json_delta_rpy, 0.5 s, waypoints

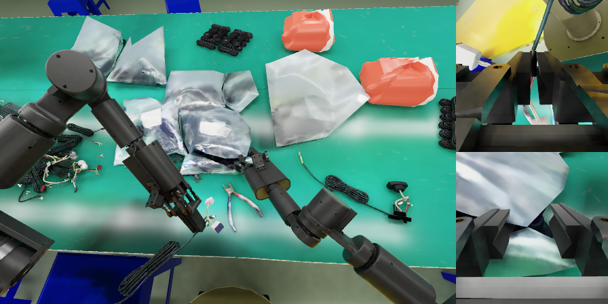R 639 -44 33, 80 32 -50, 37 -93 0, 35. L 382 72 168, -55 -52 -65, 0 78 -62, 6. Camera 297 -23 635, 50 6 -86, 4 -100 -4

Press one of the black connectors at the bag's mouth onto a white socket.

{"right": {"position": {"x": 2.1, "y": 1.3, "z": -4.4}}, "left": {"position": {"x": 0.0, "y": -0.1, "z": 0.0}, "grip": 0.00}}
